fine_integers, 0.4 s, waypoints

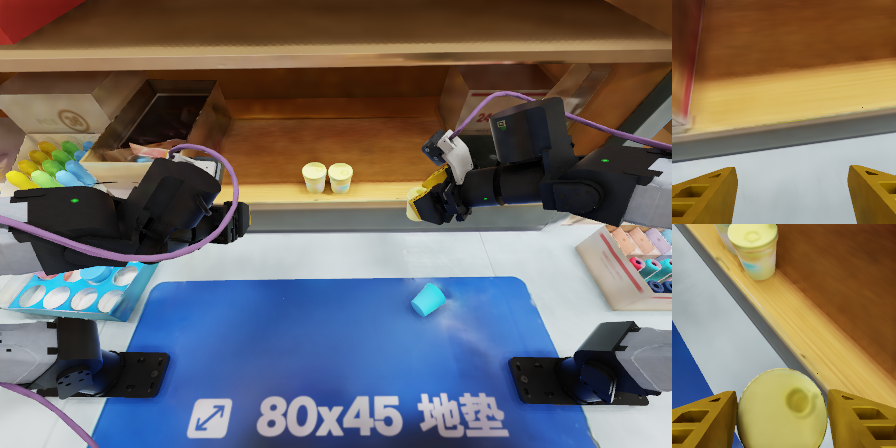R 268 -149 183, 45 64 -62, 81 -59 -1, 47. L 246 211 160, 78 -9 -62, -10 -99 1, 60. Camera -82 -3 555, 60 2 -80, 1 -100 -1
26803,-14925,18280,-22408,-11366,-10755,4707,24590,21087,16020,27714,-1336,13443,5963

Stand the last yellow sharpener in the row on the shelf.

28173,-12497,20717,-22218,-10733,-11782,308,22414,27889,15859,28741,3704,14761,5986
